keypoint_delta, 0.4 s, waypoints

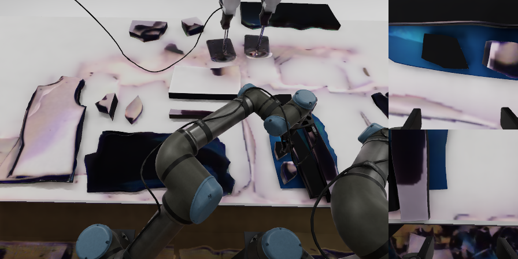R 734 903 347, 0 100 0, 100 0 -2, 73. L 378 932 543, 2 100 0, 19 0 -98, 88. Camera 1083, 0 83 55, 100 0 0

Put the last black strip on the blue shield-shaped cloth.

R500500500496500501505500500 L474472486499500500500500500
